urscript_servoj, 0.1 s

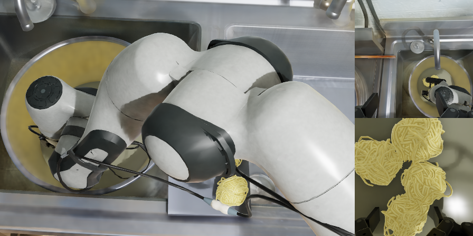R joints 46 69 11 -88 -24 155 82, 341 235 -208, 1 0 -100, -17 -98 0, 83. L joints 3 -63 6 -161 3 124 8, 350 355 385, 46 0 -89, -3 -100 -2, 89. Camera -39 -14 950, 38 1 -92, 3 -100 0
servoj([0.8035, 1.2090, 0.1971, -1.5361, -0.4266, 2.7025, 1.4350]) # right
rq_move(18) # right
servoj([0.0492, -1.1014, 0.1104, -2.8018, 0.0604, 2.1723, 0.1339]) # left
rq_move(0) # left

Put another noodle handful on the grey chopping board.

servoj([0.8003, 1.2004, 0.1989, -1.5477, -0.4271, 2.7014, 1.4307]) # right
rq_move(17) # right
